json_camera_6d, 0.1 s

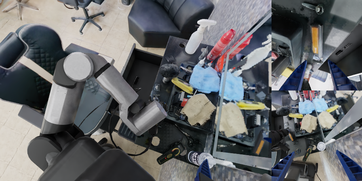R 225 214 363, 32 -20 93, 86 47 -20, 102. L 102 74 755, 24 -6 97, -97 4 24, 52. Camera 985, 0 -34 -94
{"right": {"position": [0.225, 0.214, 0.363], "rotation": [0.396, -0.860, -0.323, 0.860, 0.470, -0.198], "gripper": 0.102}, "left": {"position": [0.102, 0.074, 0.755], "rotation": [0.055, 0.997, 0.053, -0.970, 0.041, 0.239], "gripper": 0.052}}

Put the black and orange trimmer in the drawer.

{"right": {"position": [0.225, 0.214, 0.363], "rotation": [0.396, -0.860, -0.323, 0.860, 0.470, -0.198], "gripper": 0.102}, "left": {"position": [0.106, 0.078, 0.764], "rotation": [0.051, 0.997, 0.058, -0.968, 0.035, 0.247], "gripper": 0.052}}
